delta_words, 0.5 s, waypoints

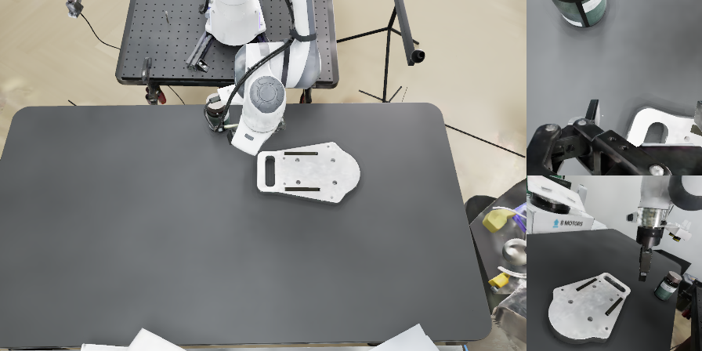R -18 1016 631, -9 95 31, 95 -1 32, 88. Camera 1109, 0 89 45, 100 0 0

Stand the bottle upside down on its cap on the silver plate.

R left 28 up 29 away 41 tipaway 21 ccw 25 tipleft 14 close 1
